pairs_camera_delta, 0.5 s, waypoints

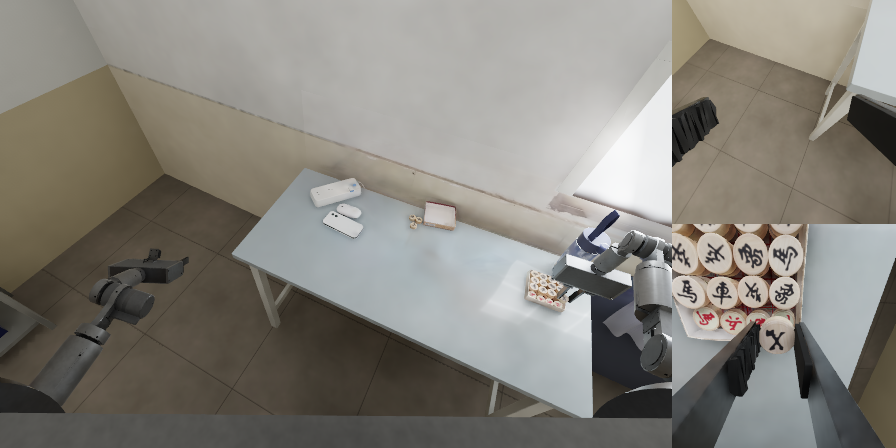R 745 235 1038, -1 64 77, 91 33 -26, 25. L -537 116 1034, 1 -13 99, 100 4 -1, 96. Base. Camera 1008, 1 -64 -77

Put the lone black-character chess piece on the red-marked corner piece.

R: position x=+1 y=+8 z=+7 rotation rx=+0.0 ry=-0.1 rz=-0.1 grip=-5 | L: position x=+0 y=+0 z=+0 | base forward=+0 left=+0 turn_left=+0.0
